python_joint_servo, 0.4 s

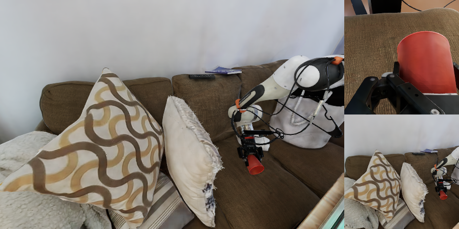R joints -10 78 -3 -78 14 99 -1, 383 -39 95, -76 36 -54, 39 92 6, 71. Camera 138 671 791, 69 -45 -56, -51 -86 6
arm.servo_j([-0.172, 1.355, -0.051, -1.364, 0.243, 1.723, -0.026])
arm.gripper.move(0.071)

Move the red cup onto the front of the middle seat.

arm.servo_j([-0.181, 1.566, -0.050, -1.088, 0.242, 1.544, 0.055])
arm.gripper.move(0.031)
